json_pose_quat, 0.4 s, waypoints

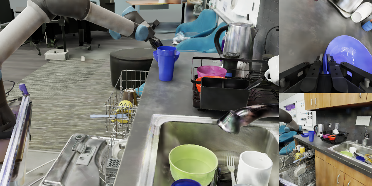R 801 354 762, 58 -41 -70, -15 -90 41, 7. Camera 260 -987 1146, 26 88 -40, 96 -29 0
{"arm": {"position": [0.801, 0.354, 0.762], "rotation": [0.222, 0.923, -0.007, 0.314], "gripper": 0.007}}

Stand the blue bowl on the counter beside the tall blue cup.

{"arm": {"position": [0.803, 0.351, 0.726], "rotation": [0.226, 0.923, -0.006, 0.311], "gripper": 0.000}}
